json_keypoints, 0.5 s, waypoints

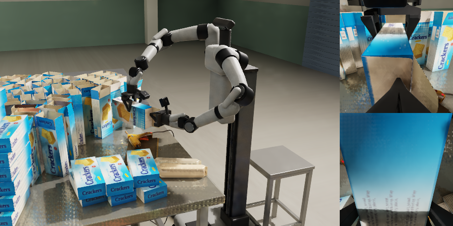R 478 -67 237, 0 0 -100, 87 49 0, 56. L 407 35 226, 48 -88 -2, -88 -48 -1, 0. Camera 919 1697 871, -32 -88 -34, -94 35 0
{"right": {"points": [478.1, -67.4, 357.0, 445.1, -86.2, 237.0, 511.4, -48.8, 237.0]}, "left": {"points": [349.7, 140.1, 228.3, 398.3, 30.0, 226.3, 415.9, 39.5, 226.5]}}

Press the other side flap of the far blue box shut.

{"right": {"points": [479.2, -67.9, 357.1, 448.2, -85.2, 237.2, 508.8, -50.0, 237.0]}, "left": {"points": [330.5, 166.0, 226.4, 381.9, 57.1, 226.4, 399.2, 67.1, 226.4]}}
